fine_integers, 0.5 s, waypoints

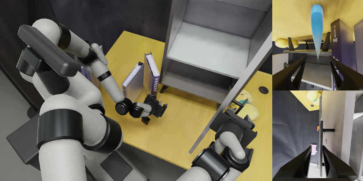R 308 -396 523, 94 6 -35, -7 100 0, 32. L 390 -81 133, 86 4 -51, -4 100 0, 67. Camera -106 -365 1064, 41 38 -83, 69 -73 1
30824,-39640,52282,-639,19267,436,3236,39022,-8108,13329,-472,21083,272,6736

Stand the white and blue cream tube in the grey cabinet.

30820,-39636,52257,-640,19271,433,3157,36890,-8494,10766,-548,21694,157,6838
